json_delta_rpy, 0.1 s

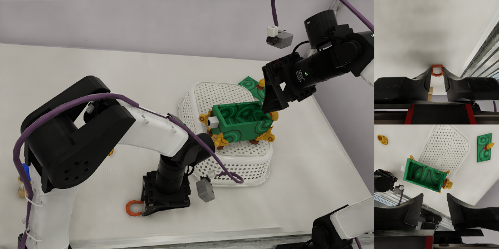R 279 -197 246, 49 29 -82, 51 -86 -1, 67. L 152 84 13, 0 -1 -100, -100 0 0, 34. Camera -249 190 731, 66 -24 -71, -15 -97 19

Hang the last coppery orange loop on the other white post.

{"left": {"position": {"x": -1.7, "y": 1.8, "z": 7.0}, "rotation": {"roll": 0.4, "pitch": 0.5, "yaw": 0.0}, "grip": 0.00}}
